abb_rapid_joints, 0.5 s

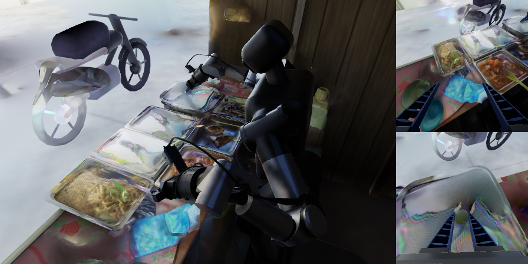R joints -48 -54 12 -60 139 -61 108, 598 -478 138, 61 -18 -78, -28 -96 0, 31. L joints 33 41 71 -130 -72 -81 -56, 247 405 290, 75 -32 -57, -42 -91 -4, 101. Camera -99 923 926, 34 -74 -58, -91 -41 0
T_ROB_R: MoveAbsJ [-48.1,-54.0,12.2,-60.2,138.9,-60.8,107.7], vmax, fine, tool0;
T_ROB_R: g_MoveTo 30.9;
T_ROB_L: MoveAbsJ [33.5,41.1,71.0,-130.2,-71.7,-80.6,-55.7], vmax, fine, tool0;
T_ROB_L: g_MoveTo 101.0;

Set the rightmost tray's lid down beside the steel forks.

T_ROB_R: MoveAbsJ [-50.6,-56.8,10.9,-63.4,137.8,-66.0,108.0], vmax, fine, tool0;
T_ROB_R: g_MoveTo 0.0;
